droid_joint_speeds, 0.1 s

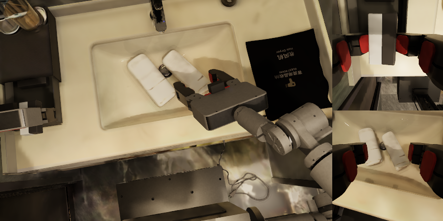R joints 72 91 109 101 -7 26 11, 476 -139 537, 55 19 -82, 20 -98 -10, 106. L joints 113 -101 -57 -75 -27 -80 -151, 441 388 562, 21 -1 -98, -6 -100 0, 29. Camera 214 7 1536, 18 -3 -98, -17 -99 0

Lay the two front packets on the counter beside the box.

[0.00, 0.00, 0.00, 0.00, 0.00, 0.00, 0.00, 0.00, -0.64, -0.28, -0.20, -0.69, 0.09, -0.02, 0.09, 0.81]
